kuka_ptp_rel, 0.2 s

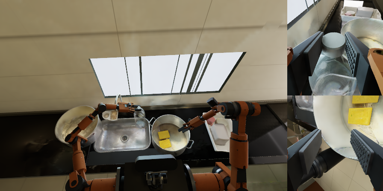R joints 41 88 -93 -93 48 -60 135, 368 -266 301, -9 65 -75, 11 -75 -66, 42. L joints 14 63 -26 -80 -112 51 41, 581 70 343, 17 -90 -41, -98 -19 0, 29. Camera -63 39 1269, 65 -1 -76, -4 -100 -2

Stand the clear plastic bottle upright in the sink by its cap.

R: GRIP(43.5)
L: PTP_REL {A1 3.19, A2 -3.42, A3 -2.36, A4 -2.43, A5 -2.92, A6 3.39, A7 4.61}
L: GRIP(0.0)
